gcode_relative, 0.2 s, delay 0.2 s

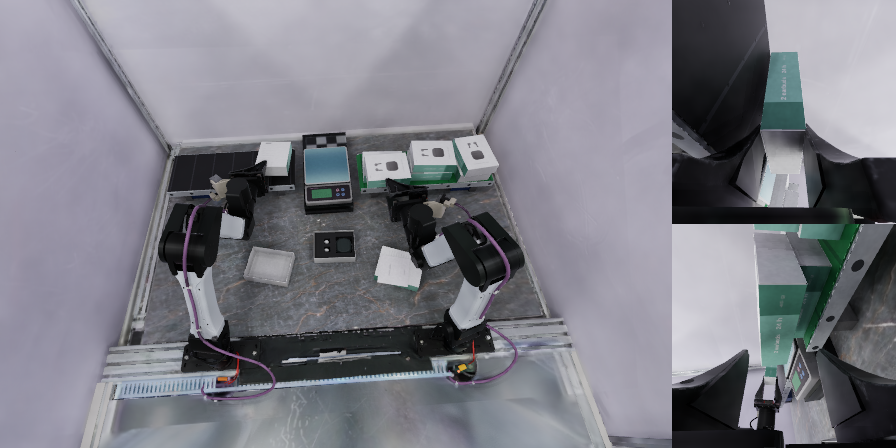R 415 -184 124, 99 3 -14, -14 -11 -98, 70. L 533 202 112, 98 -2 -19, 19 0 98, 36. Camera -175 2 968, 50 -2 -87, -6 -100 -2

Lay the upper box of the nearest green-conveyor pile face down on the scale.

T1 G91 G1 X0.8 Y0.9 Z-5.7 A1.0 B-0.4 C-0.4 S71.4
T2 G91 G1 X0.0 Y0.0 Z0.0 A0.0 B-0.2 C-0.1 S0.0
